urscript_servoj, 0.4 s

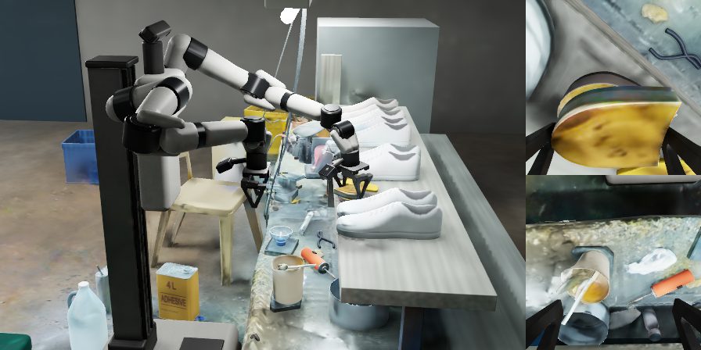R joints -18 82 -17 -141 -20 -49 -86, 310 -191 287, -1 -2 -100, 2 100 -2, 89. L joints -58 5 -51 -54 -44 -15 -80, 579 25 237, 9 9 -99, -65 76 0, 81. Camera 498 -1749 928, -10 93 -34, 99 11 0
servoj([-0.3201, 1.4294, -0.2887, -2.4544, -0.3515, -0.8465, -1.4964]) # right
rq_move(2) # right
servoj([-1.0157, 0.0914, -0.8845, -0.9430, -0.7622, -0.2622, -1.3967]) # left
rq_move(25) # left

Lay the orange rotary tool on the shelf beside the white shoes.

rq_move(0) # right
servoj([-1.0151, 0.0861, -0.8774, -0.9343, -0.7561, -0.2700, -1.3992]) # left
rq_move(0) # left
